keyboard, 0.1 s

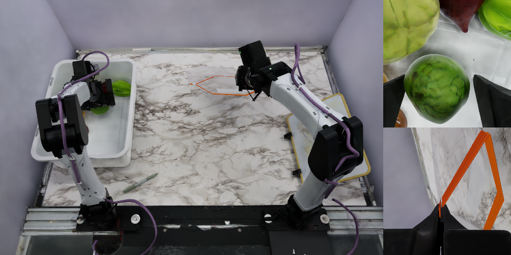R 152 754 625, 6 76 65, -6 65 -76, 2. L -381 929 638, -11 86 51, 98 0 21, 88. Camera 970, -1 87 50, 100 2 0

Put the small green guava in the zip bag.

R> x2 L> f1 s1
